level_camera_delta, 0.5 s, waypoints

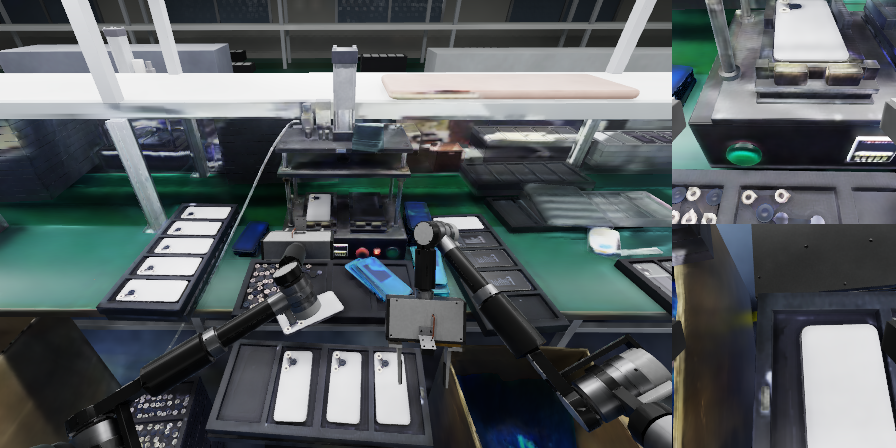R 172 626 347, -3 80 -60, -100 3 9, 82. L -83 498 671, 1 38 93, 100 0 -1, 82. Base. Head 0 36. Camera 672, 0 58 82, 100 0 0

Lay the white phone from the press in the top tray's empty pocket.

R501500500501501499500 L501501500500500499500 B523492500
